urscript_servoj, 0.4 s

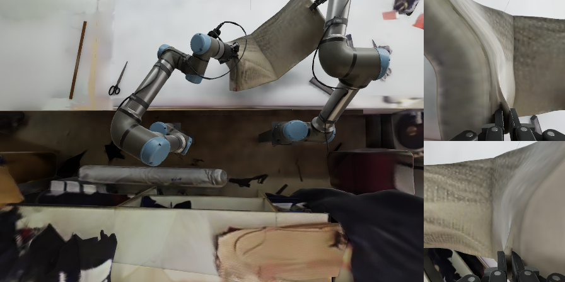R joints -95 -126 -44 -127 120 -43, 619 -453 339, -32 54 -78, 39 -68 -62, 10. L joints -118 -85 -108 -48 72 -63, 388 -58 335, 28 -50 -82, 41 -71 57, 10. Camera -101 -12 1283, 4 8 -100, 0 -100 -8
servoj([-1.6630, -2.1991, -0.7639, -2.2239, 2.0995, -0.7572]) # right
rq_move(227) # right
servoj([-2.0668, -1.4910, -1.8829, -0.8358, 1.2487, -1.0956]) # left
rq_move(227) # left

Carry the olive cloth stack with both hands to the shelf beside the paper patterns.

servoj([-1.6439, -2.1517, -0.7857, -2.2345, 2.1010, -0.7400]) # right
rq_move(254) # right
servoj([-2.0871, -1.4729, -1.8531, -0.8709, 1.2659, -1.1199]) # left
rq_move(254) # left
